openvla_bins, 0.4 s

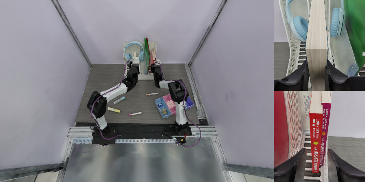R 172 -254 1074, -4 -87 49, 100 -6 -1, 33. L -18 -215 902, 1 -85 52, 100 1 -1, 19. Camera 966, -3 -50 -86

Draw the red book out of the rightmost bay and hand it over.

129 128 128 128 128 128 92 128 127 128 127 127 128 0
